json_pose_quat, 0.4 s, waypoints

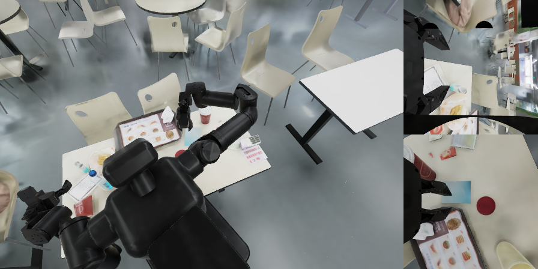R 336 -373 93, 0 0 -100, 65 76 0, 39. L 481 358 109, 79 -17 -59, -23 -97 -2, 108. Camera -237 -17 1055, 41 -35 -84, -65 -76 0
{"right": {"position": [0.336, -0.373, 0.093], "rotation": [0.001, 0.347, 0.938, 0.001], "gripper": 0.039}, "left": {"position": [0.481, 0.358, 0.109], "rotation": [0.044, 0.885, -0.108, 0.452], "gripper": 0.108}}

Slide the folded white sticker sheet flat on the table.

{"done": true}
